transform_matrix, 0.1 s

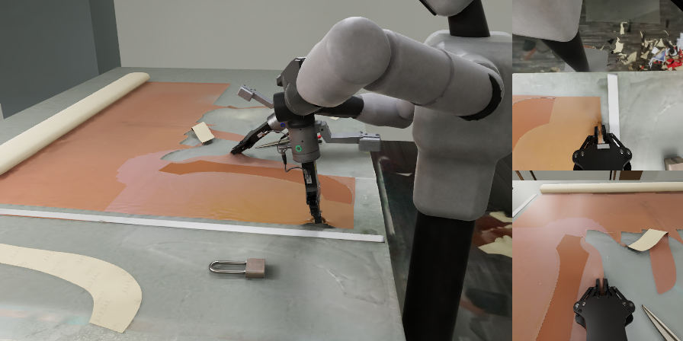R 584 -155 26, 77 11 -62, 14 -99 0, 10. L 263 177 23, -18 -3 -98, -19 98 0, 10. Camera 81 1099 522, 31 -87 -39, -94 -33 -1
right matrix: 0.616 0.144 0.775 0.584 0.092 -0.990 0.111 -0.155 0.783 0.003 -0.622 0.026; gripper: 0.010
left matrix: -0.965 -0.186 -0.184 0.263 -0.183 0.983 -0.032 0.177 0.187 0.003 -0.982 0.023; gripper: 0.010

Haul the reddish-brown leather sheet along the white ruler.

right matrix: 0.629 0.157 0.761 0.574 0.098 -0.988 0.123 -0.149 0.771 -0.003 -0.637 0.019; gripper: 0.000
left matrix: -0.962 -0.177 -0.209 0.248 -0.178 0.984 -0.013 0.185 0.208 0.025 -0.978 0.019; gripper: 0.000
